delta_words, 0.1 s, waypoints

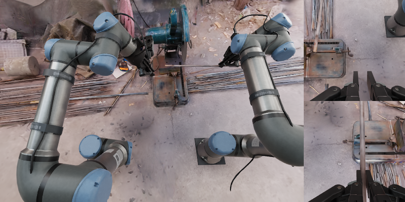R 380 731 597, -49 87 -1, -2 0 100, 8. L 2 638 475, 50 87 1, 2 0 -100, 15. Camera 1200, 0 89 46, 100 -1 0

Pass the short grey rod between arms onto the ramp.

R right 28 down 33 away 18 tipaway 0 close 8 L up 1 tipaway 0 close 1
